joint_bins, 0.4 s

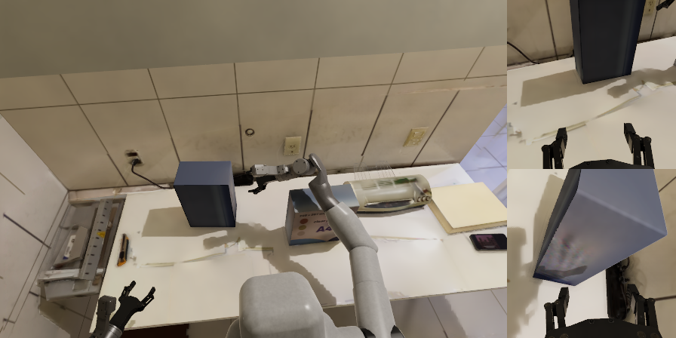R joints 75 15 -47 -54 5 10 67, 618 34 272, 28 78 -55, 88 2 48, 72. L joints 62 23 -69 -120 -52 16 -58, 260 440 189, 90 -37 -25, -37 -93 5, 72. Camera -71 56 1129, 66 -4 -75, -9 -100 -3

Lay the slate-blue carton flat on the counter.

128 128 128 128 128 128 128 255 89 139 157 153 115 142 138 255
